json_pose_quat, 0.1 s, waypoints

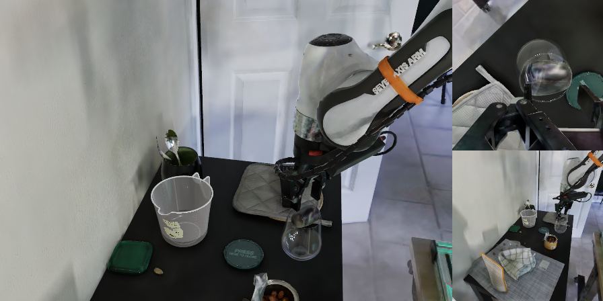R 376 -163 157, 2 0 -100, 65 76 1, 55. Camera 378 588 785, 18 -80 -57, -98 -21 0
{"arm": {"position": [0.376, -0.163, 0.157], "rotation": [0.008, 0.347, 0.938, 0.003], "gripper": 0.055}}

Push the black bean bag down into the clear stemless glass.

{"arm": {"position": [0.375, -0.166, 0.159], "rotation": [0.000, 0.344, 0.939, -0.002], "gripper": 0.014}}
